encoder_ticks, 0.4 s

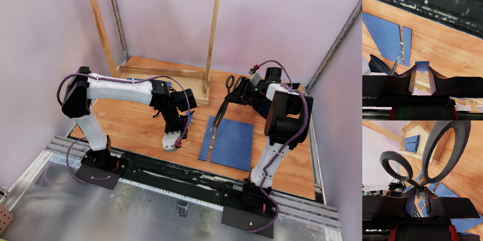R joints 1 102 72 -20 -57 11, 390 -151 150, 33 84 -42, 38 -53 -76, 25. L joints -62 90 71 -56 8 104, 168 8 117, -1 -29 -96, -23 93 -28, 35. Camera -325 -133 810, 61 18 -77, 28 -96 0
2064,3209,2866,1816,1403,2169,25,1337,3067,2853,1408,2135,3227,35

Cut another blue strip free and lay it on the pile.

2060,3242,2920,1791,1403,2165,0,1423,3005,2997,1238,1946,3011,20
